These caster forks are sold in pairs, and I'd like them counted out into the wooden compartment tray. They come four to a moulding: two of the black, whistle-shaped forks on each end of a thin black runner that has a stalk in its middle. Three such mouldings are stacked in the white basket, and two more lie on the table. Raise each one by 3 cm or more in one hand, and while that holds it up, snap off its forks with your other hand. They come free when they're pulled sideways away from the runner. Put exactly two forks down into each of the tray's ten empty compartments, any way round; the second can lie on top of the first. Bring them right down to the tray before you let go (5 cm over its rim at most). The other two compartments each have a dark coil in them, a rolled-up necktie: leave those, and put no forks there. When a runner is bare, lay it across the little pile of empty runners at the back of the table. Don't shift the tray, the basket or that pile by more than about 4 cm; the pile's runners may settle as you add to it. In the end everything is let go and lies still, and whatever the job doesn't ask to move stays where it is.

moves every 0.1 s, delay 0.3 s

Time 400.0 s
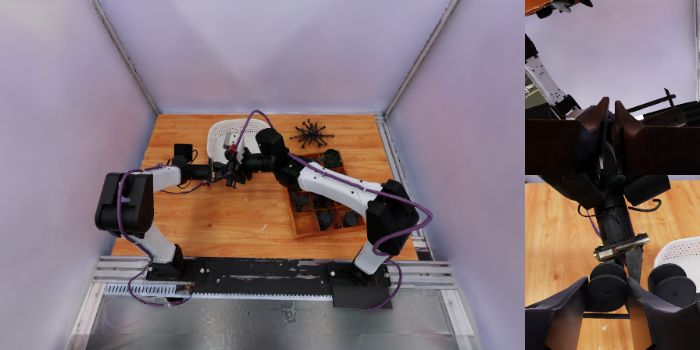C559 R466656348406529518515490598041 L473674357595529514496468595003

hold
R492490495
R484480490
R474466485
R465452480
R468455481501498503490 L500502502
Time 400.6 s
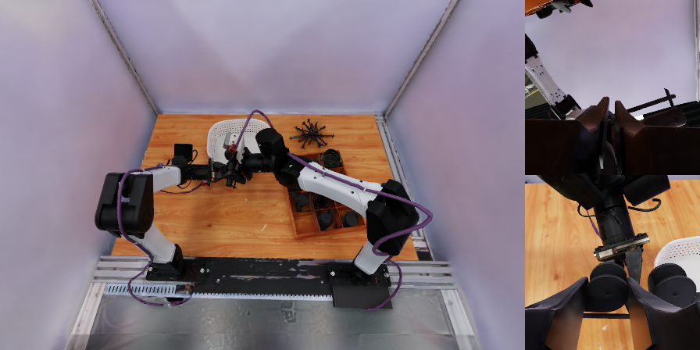C559 R466656348406529518516491598040 L473674357595529514496468595003

R474460481501496506490 L499505504500498503497
R481465481502494508490 L499507506501496504497
R481465482502493509490 L499509507500496505497
R482466482502493509490 L499509507501496505497
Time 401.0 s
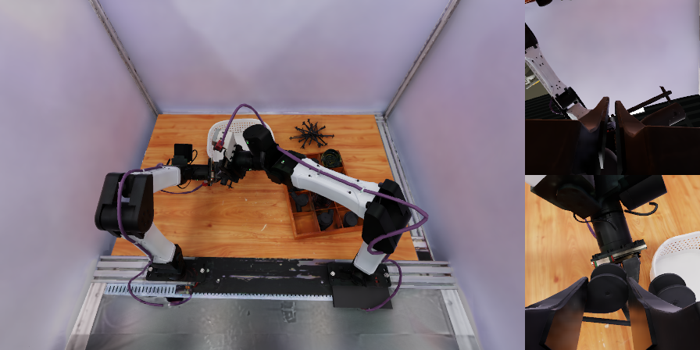C559 R462653348410537524521490597040 L474671355597524510497469595004

R482465482502492509490 L499509507500496505497
R482466482502492510490 L499509507500496505497
R483467483502493510490 L499509507500496505497
R484468483502493510490 L499510508500495506497
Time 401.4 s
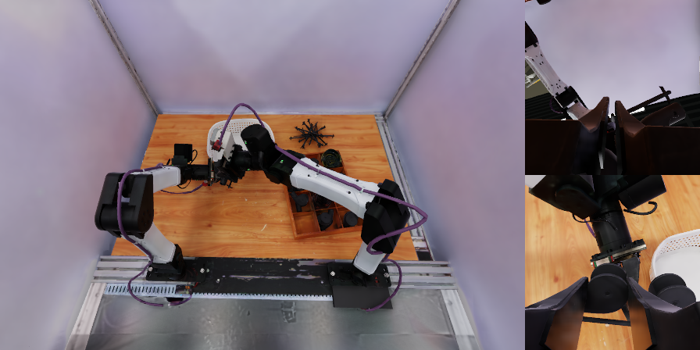C559 R462653348411538524522490597040 L474671355597523510498469595004

R484468483502493510490 L499511508500495506497
R476458478502493510490 L499511508500495506497
R467448473502493510490 L499511508500495506497
R469450473501492510490 L499512508500495506497
R487477489500497503490 L500505503
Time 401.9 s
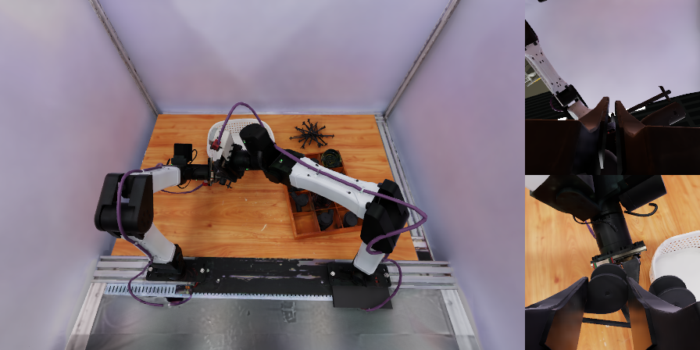C559 R461652348411538525522490597040 L474670355597523510498469595004

R505513509498503496490
R511526521497506492490
R511526521498507492490 L500499498
R512525521498507492490 L500499498
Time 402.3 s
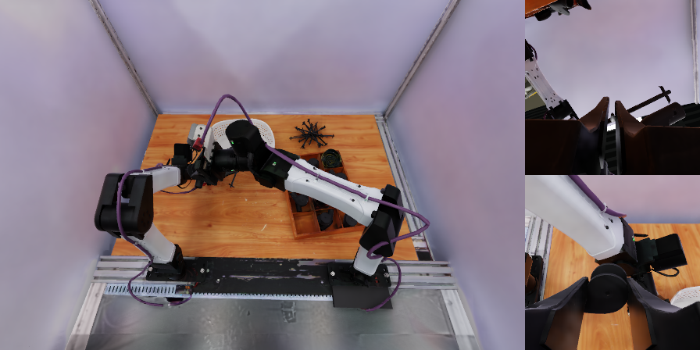C559 R449632335403522513510489599040 L473674357594530515495468595003

R510523518498506493490 L500499498
R508517511499504495490 L501499498
R504512505500502497490 L501499497
R502508500 L501498497
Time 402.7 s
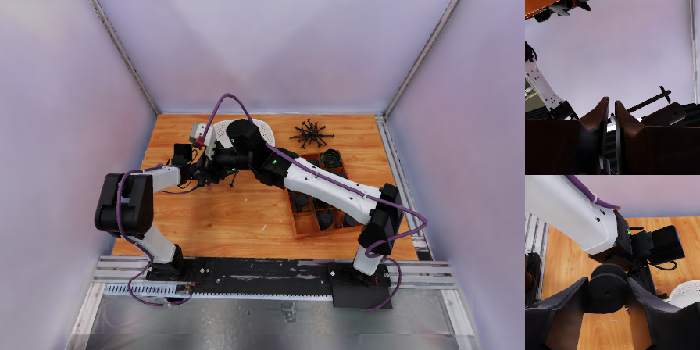C559 R450635338404525515513491599040 L473674358594530516494468595003

R500504499 L500497498
L500498499
R499497499
R499497499
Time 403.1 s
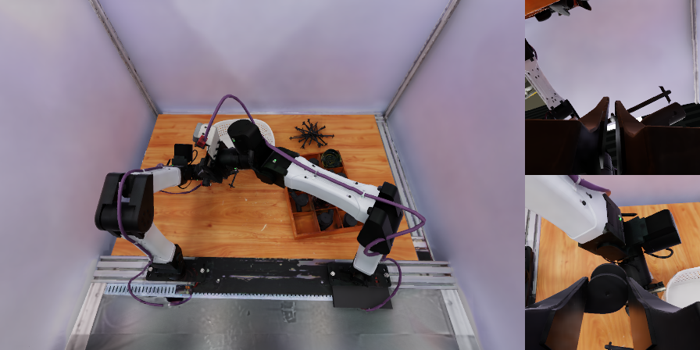C559 R452639340406529518516492598040 L473674357594529515495468595003

R499497499
R499497499
R499497499
R499497499
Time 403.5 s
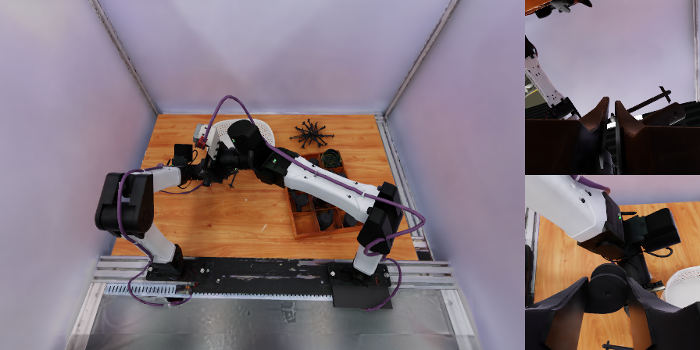C559 R452639340406529518516491598040 L473674357595528514495469595003

R499497499
R499497499
R499497499
R499497499
R500497500
R500498500
R500498500
R514487497
R528477493
R542481489501498497490
R553483486501496495490
R556491484502493493490
R543500485500493493490
R539516484499491490490
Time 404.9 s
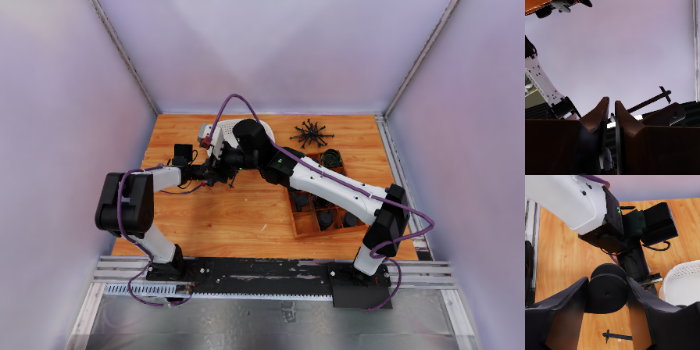C559 R457637339406530518516490598040 L473674357595528514495469595003

R538526483499490488490
R544532481499490487490
R539523483499491489490
R539519482500490490490
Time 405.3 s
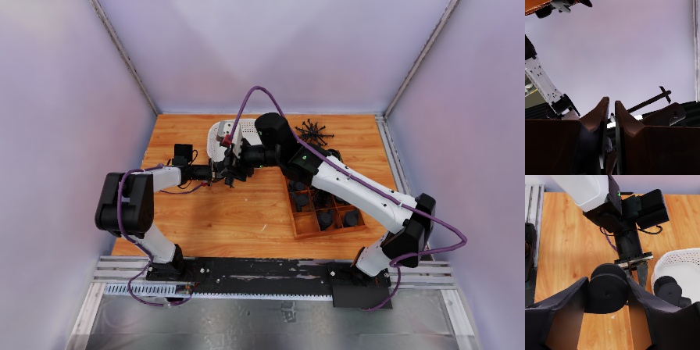C559 R469635337407534515511486598040 L473674357595528514495469595003

R538520481501489490490
R542529480500489489490
R537526481499490490490
R536525481499490490490
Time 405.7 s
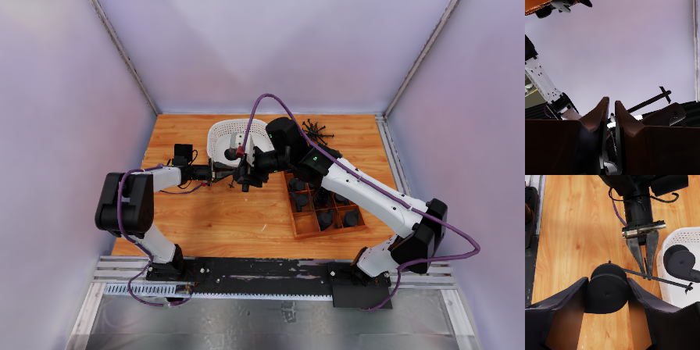C559 R479643335411544509503485599040 L473674357595528514495469595003

R536525480499489490490
R541530479499488488490
R535525480498490490490
R535526479498489490490
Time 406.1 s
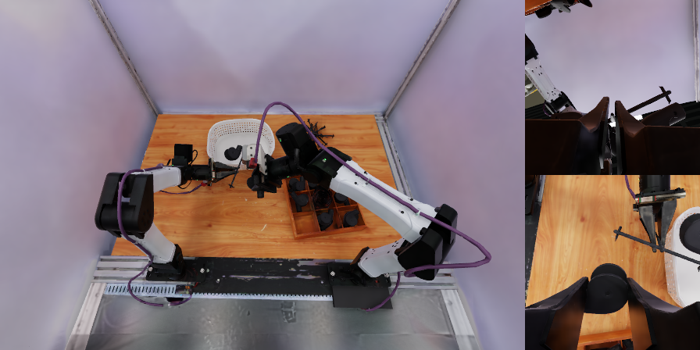C559 R489651333415552504495483598040 L473674357595528514495469595003

R536527478498489490490
R541531477498488489490
R535525478497490491490
R535526477497490491490
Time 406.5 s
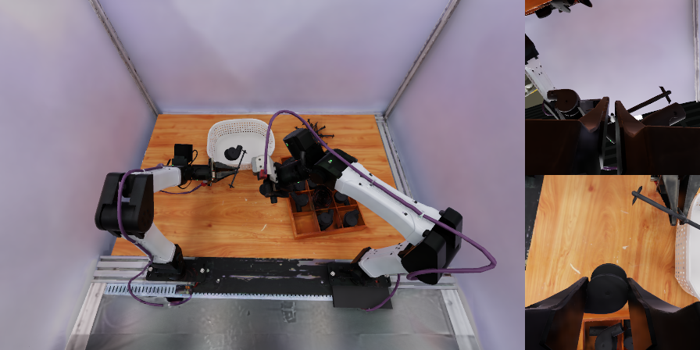C559 R498659331420560499485482597040 L473674357595528514495469595003

R534527477497489491490
R539531476497489489490
R533525478496491491490
R533527478496491491490
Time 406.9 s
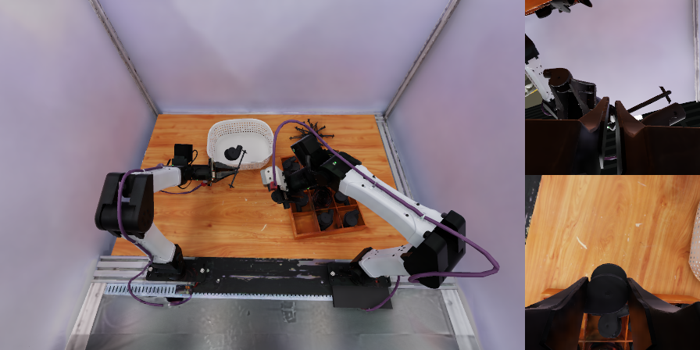C559 R507667328427568495476482596040 L473674357595528514495469595003

R534529479497491491490
R537533479498491489490
R533528481497493490490
R526526483497494492490
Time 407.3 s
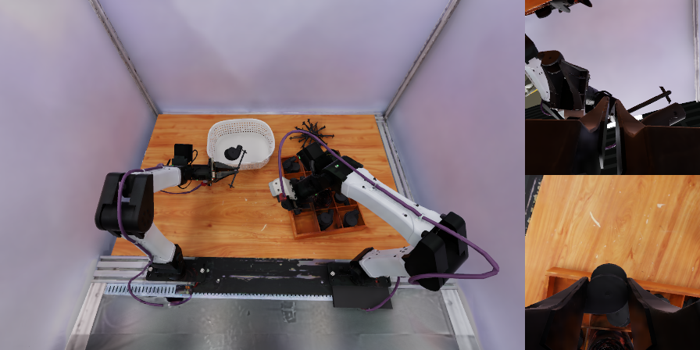C559 R515676325433573489467484593040 L473674357595528514495469595003

R521523486497496494490
R518523486497497495490
R514519489498497496490
R511514492498498497490
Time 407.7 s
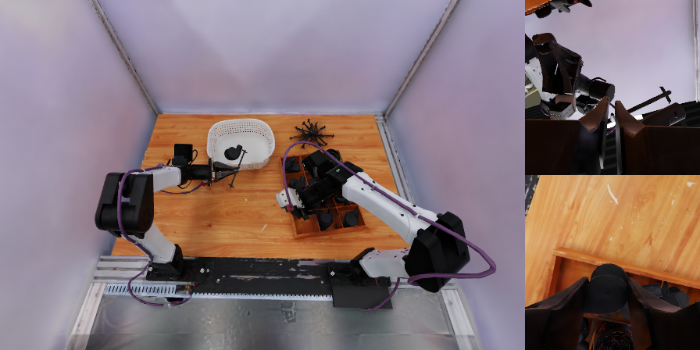C559 R523685322440578485460486591040 L473674357595528514495469595003

R509511493
R509511493497499498490
R509512492497499498490
R509512491496500498490
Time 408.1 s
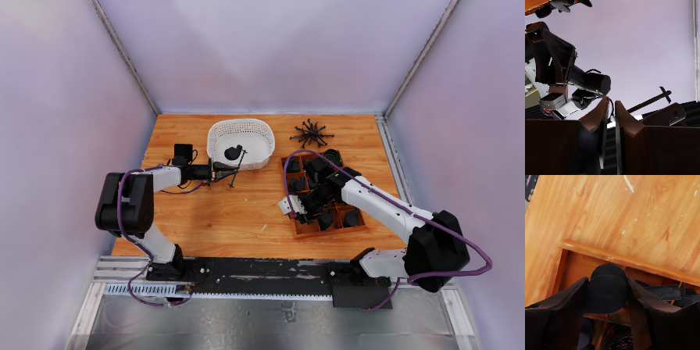C559 R526690321443580484457487590040 L473674357595528514495469595003

R509512491496500497490
R509509491496500497490
R508506492496500498490
R507505491495500498490
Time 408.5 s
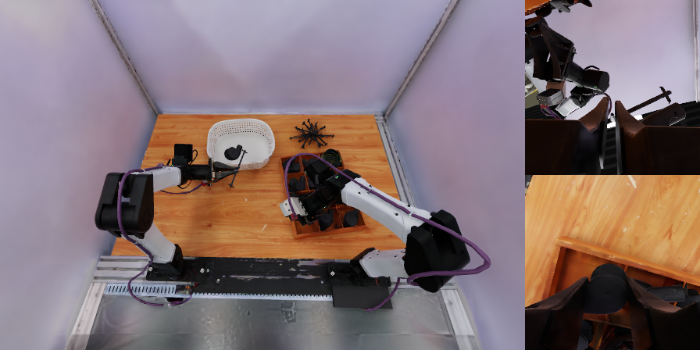C559 R526693321443581484456486589040 L473674357595528514495469595003

R507504491495500498490
R506504490494500498490
R506504490494501498490
R506504490494501498490
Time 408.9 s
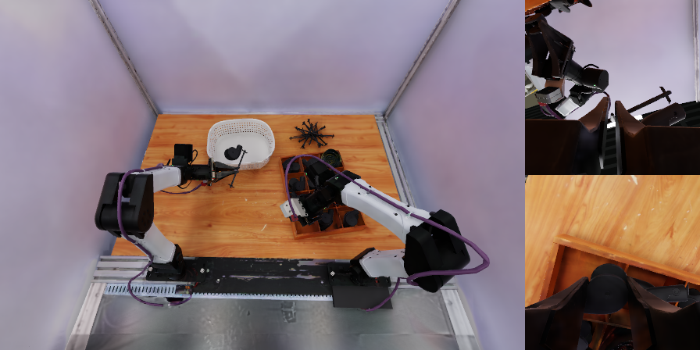C559 R527694321443581485456485589040 L473674357595528514495469595003

R505504490494500498490
R504503491495500498490
R502502494497500499490
R500500496
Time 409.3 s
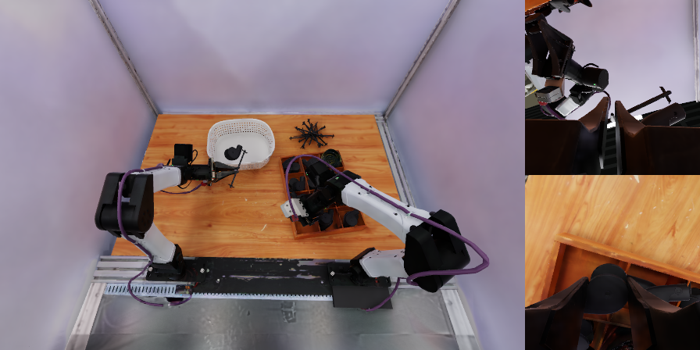C559 R528695321444581484456487589040 L473674357595528514495469595003

hold
hold
hold
hold
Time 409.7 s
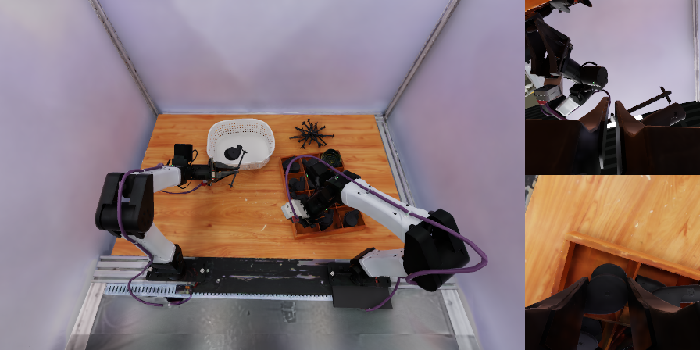C559 R529695319445582482456491589040 L473674357595528514495469595003

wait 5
R499502501
R499506501
R499515501
R498522502
R497518504501500501514
R496511507501500501510
R495504508502501501510
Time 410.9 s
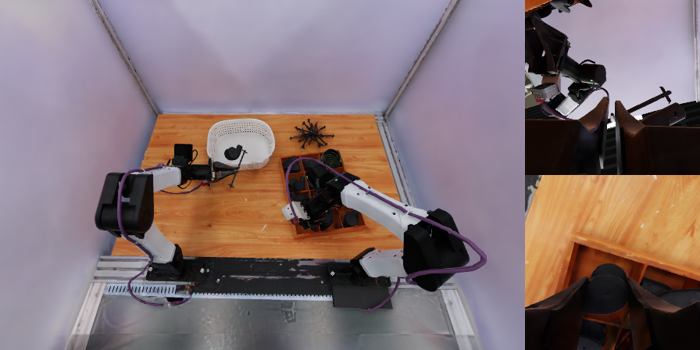C559 R529698318446582481456492589040 L473674357595529514495469595003

R496502507
R497501505
R498502505
R498485504
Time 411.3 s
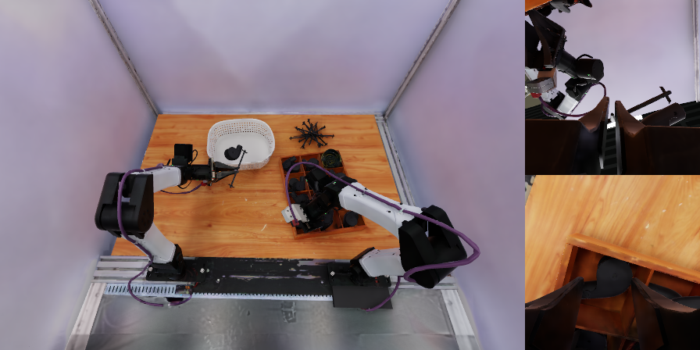C559 R529701318445581481456492589050 L473674357595529514495469595003

R498468504500501501500
R487449512499504504500
R477435520498508509500
R467433526496511513517
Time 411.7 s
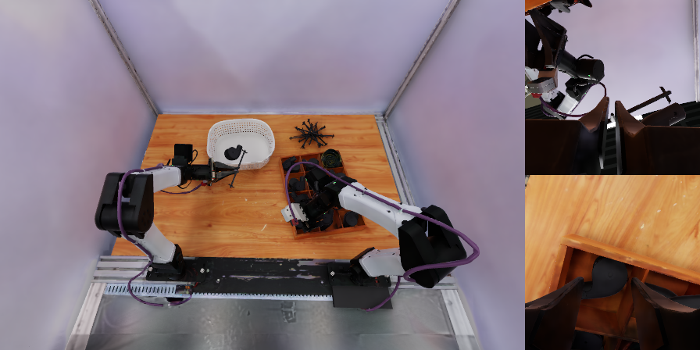C559 R529700319445581482457491590050 L473674357595529514495469595003

R463438527493514515517
R459446529490515515513
R456451531489516516500
R452450536491517518500
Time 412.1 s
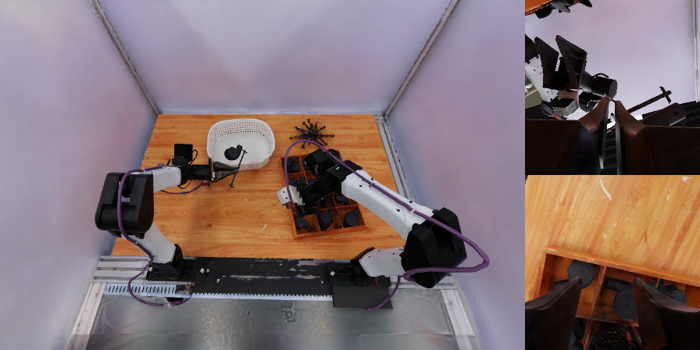C559 R521683327436576488464484592060 L473674357595529514495469595003

R448447539493518520500
R445444542495518521500
R444443544495518521500
R443443547496519522500
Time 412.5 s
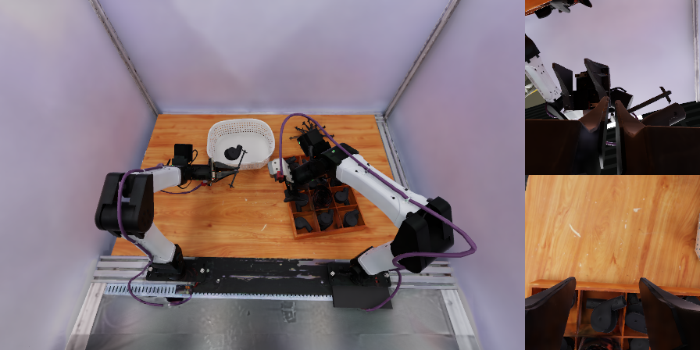C559 R510671337425565493481490598067 L473674357595529514495469595003

R443443548496519522500
R448448544498517520500
R454453540499516518500
R463460535501514515500
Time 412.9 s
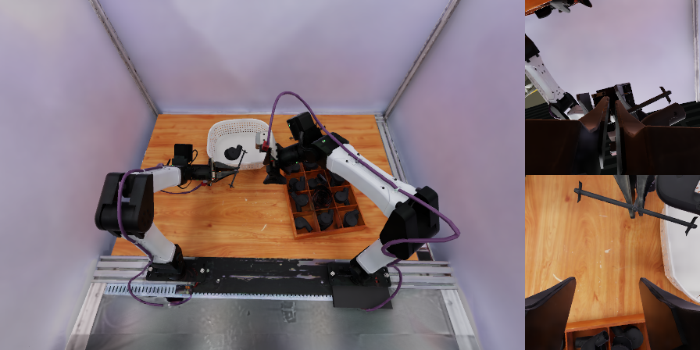C559 R495659349414551503500495600067 L473674357595529514495469595003

R470466531502513512500
R479471526504510509500
R481477523505509508500
R483481521505508507500
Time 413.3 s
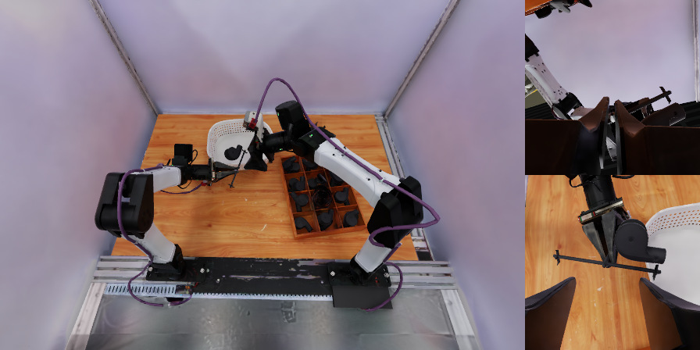C559 R482651357409539510512502599067 L473674357595529514495469595003

R482484519506507506500
R483485519506506505500
R485484518507506505500
R486482518507506505500
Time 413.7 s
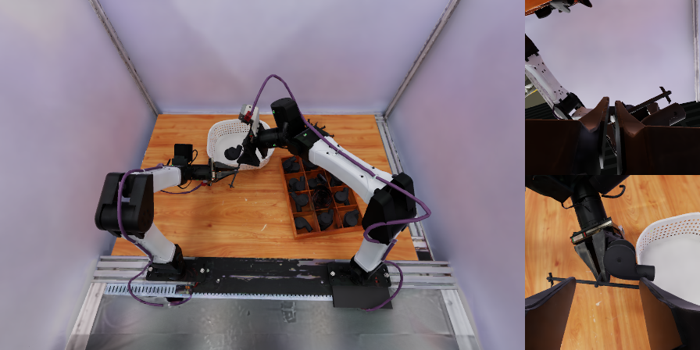C559 R478649361408535514517505598067 L473674357595529514495469595003

R487481517507506505500
R486481517507506505500
R488482516507505505500
R491482514507505504500
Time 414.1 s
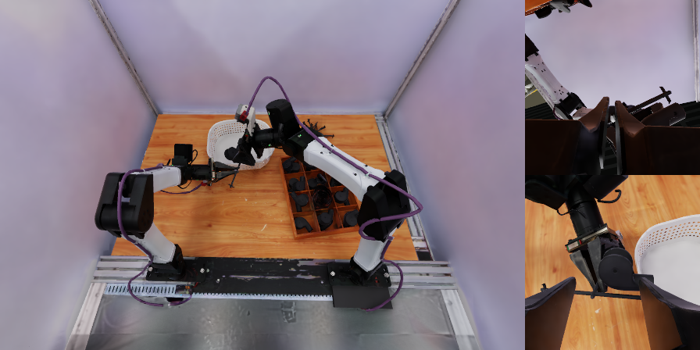C559 R474650362407534516519506598067 L473674357595529514495469595003

R494482513507505504500
R495481512507504504500
R495480512508504504500
R495481511507504503500
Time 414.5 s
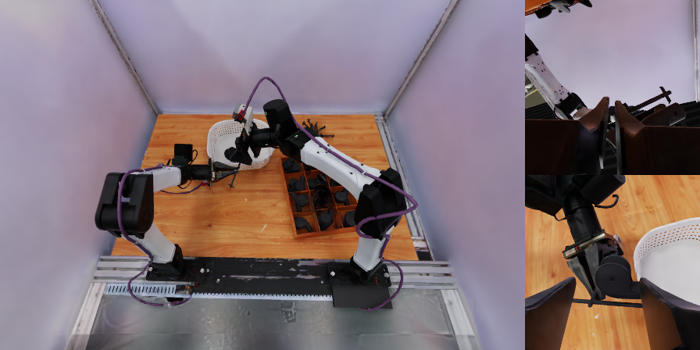C559 R472651363407533517520507598067 L473674357595529514495469595003

R496483510507503503500
R497488507505502502500
R499496504
hold
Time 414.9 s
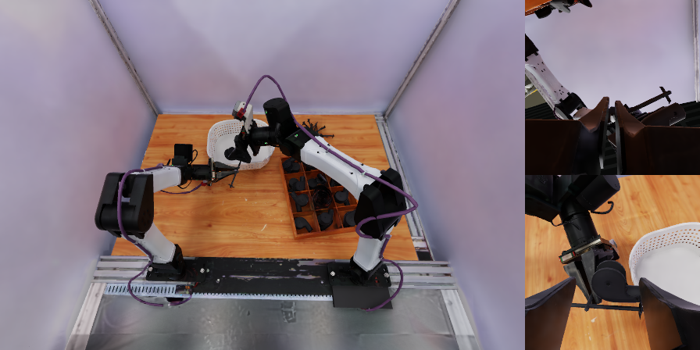C559 R472648365407531520522504597067 L473674357595529514495469595003

hold
hold
hold
hold
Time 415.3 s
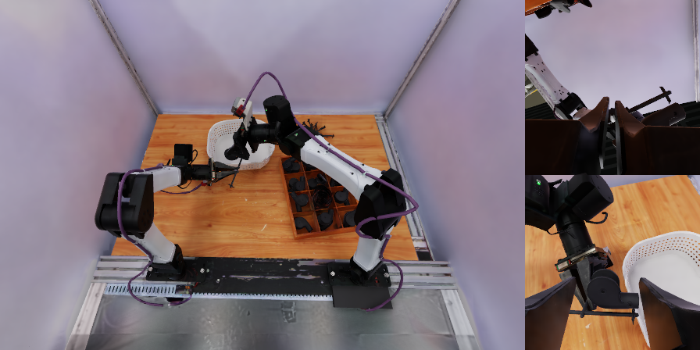C559 R471645367407529523524501597067 L473674357595529514495469595003

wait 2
R497508497500500499500
R494513495500500498500
R494515495
R495520496
R499523499499501497500
R501525500499501497500
R501524500499501497500
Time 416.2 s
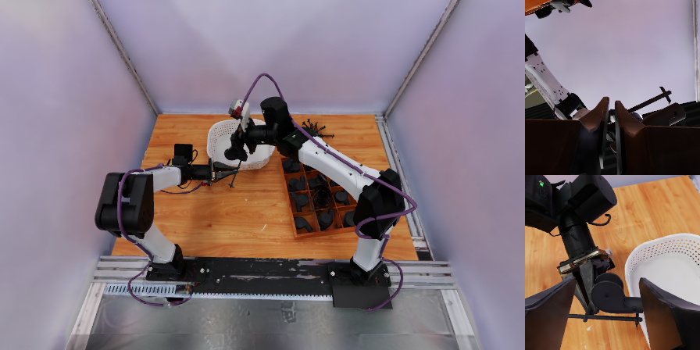C559 R469646365407529522523500597067 L473674357595529514495469595003

R501523500
R501522499
R501521499
R501518499
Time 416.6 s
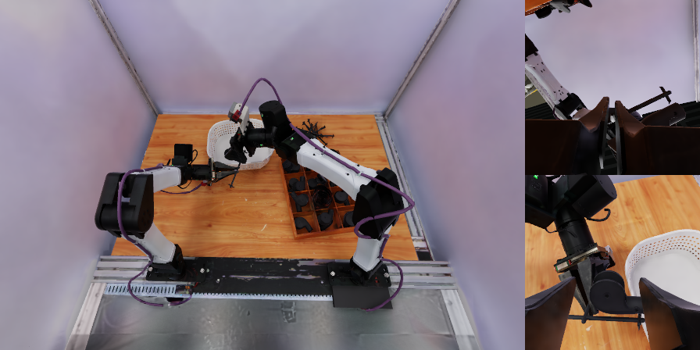C559 R469649366407530523524501597067 L473674357595529514495469595003

R501515499
R501513499
R502512498
R502513498
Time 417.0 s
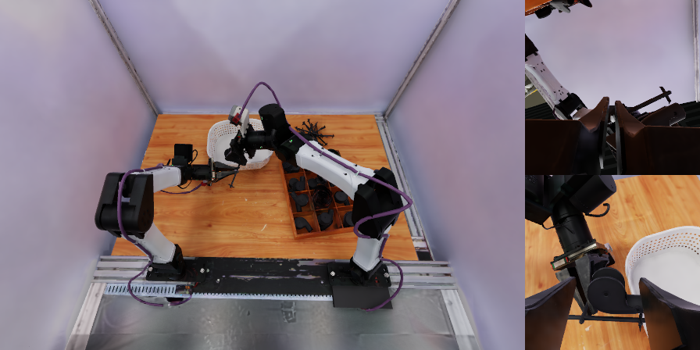C559 R469652366408530523524501597067 L473674357595529514495469595003

R502514498
R502511498
R501506499
hold
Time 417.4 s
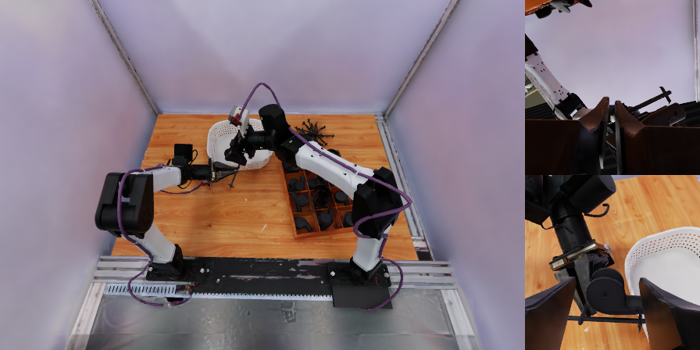C559 R469653366408530523524500597067 L473674357595529514495469595003

hold
hold
R500500500500500500460
R500500499500500500460
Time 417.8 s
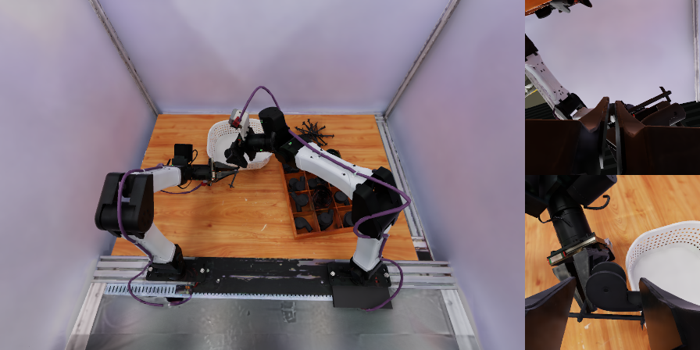C559 R469655365408532523524500597067 L473674357595529514495469595003

R500500500500500500460
R501500500500500500460
R500500499499500500460
R500500499499500500460
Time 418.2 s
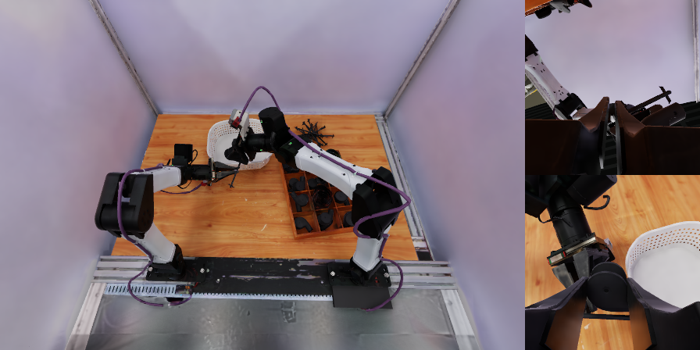C559 R469655365408532523524500597040 L473674357595529514495469595003

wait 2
R494489506
R488479513
R480465522
R474451528
R480453523504500504490 L503500496
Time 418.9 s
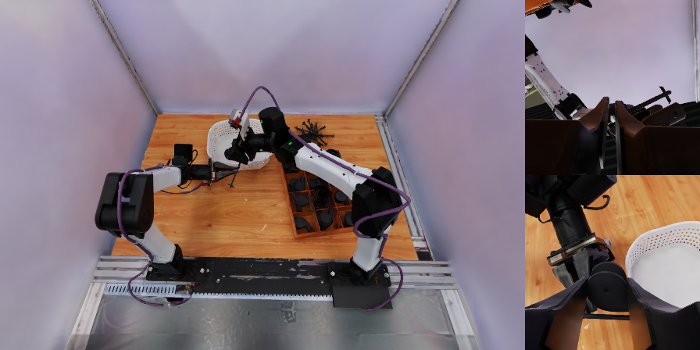C559 R469655366408533523524501597040 L473674357595529515495469595003

R487456517508500506490 L506501491500504499497
R496466509509501506490 L507502488499505499497
R501480504505500503490 L501501493
R501483503504500503490 L498501496
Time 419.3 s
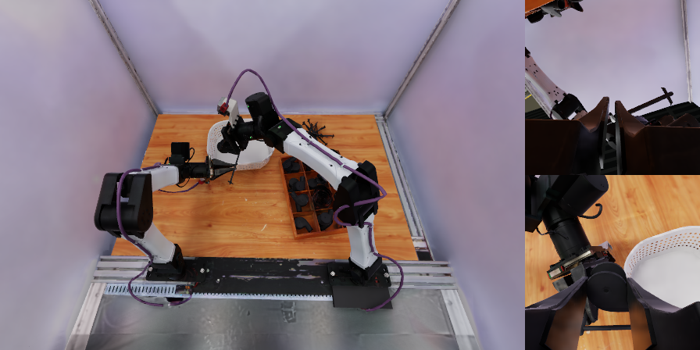C559 R462650372409537520524506597040 L472673360594530518493467594004

R501483503504500503490 L498501498
R501484503504500503490 L497501500
R501484502504500503490 L498501500
R500487501503500502490 L498501501
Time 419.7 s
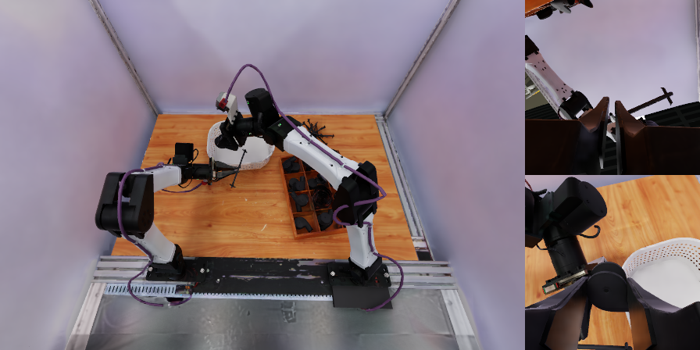C559 R462647373409534521524503597040 L474673357595529514496468595004

R500491500 L498501502
R501492499 L498500502
R502496499 L499500502
R501498499
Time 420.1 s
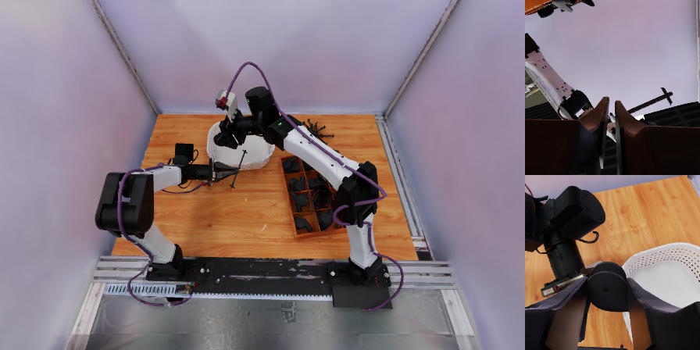C559 R461645373408532522524501597040 L474674356595529513497469595004

R501499498
R501499498
R501499499
R502499499
R501499499
R501499498
R501499498
R501499499
hold
R501502499
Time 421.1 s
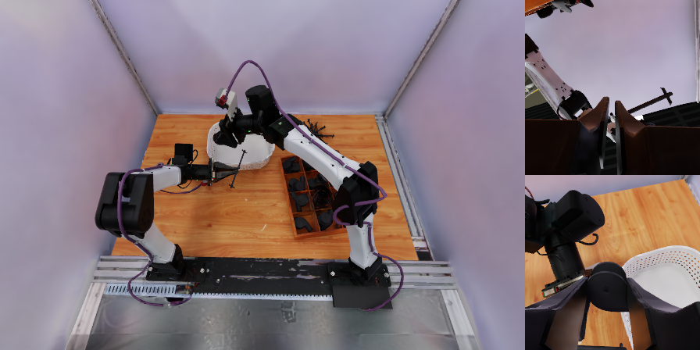C559 R461644373408532522524501597040 L474674357595529513496469595003

R500503499
R500503500
R513493496
R526482493
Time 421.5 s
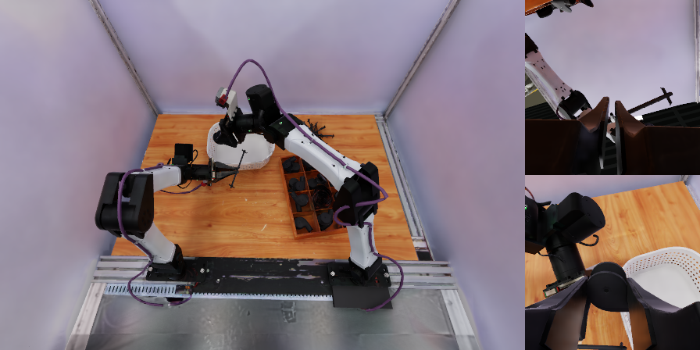C559 R461643373408531523524500597040 L474674357595529513496469595003

R537485485498500497490
R544490480498500495490
R545503477496500492490
R540521474494500489490
R536534473492500487490
R535542473491500486490
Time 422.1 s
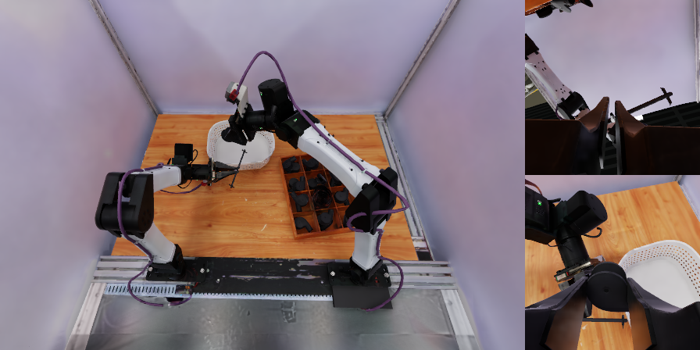C559 R471635369408532525525498597040 L474674357595529514496469595003

R527535483493501489490
R527533484494502489490
R528533484495502489490
R532538479494503487490
